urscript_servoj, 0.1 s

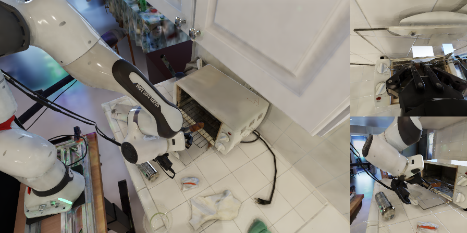R joints 49 16 -53 -146 134 136 -140, 546 10 77, 74 34 -58, -34 93 12, 23. Camera 327 -380 755, 23 57 -79, 93 -37 0
servoj([0.8512, 0.2817, -0.9176, -2.5545, 2.3399, 2.3752, -2.4413])
rq_move(187)

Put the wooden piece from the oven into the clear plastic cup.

servoj([0.8686, 0.2151, -0.9376, -2.5520, 2.3179, 2.4215, -2.4452])
rq_move(255)
